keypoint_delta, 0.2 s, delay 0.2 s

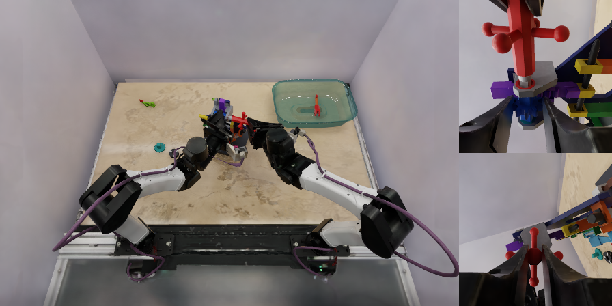R 75 713 512, -20 27 94, -8 95 -30, 18. L -26 713 534, 54 -1 84, 0 100 1, 35. Camera 954, 0 87 48, 100 0 0

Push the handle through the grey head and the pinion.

R491499502497517494500483505 L501500499501467500501536500
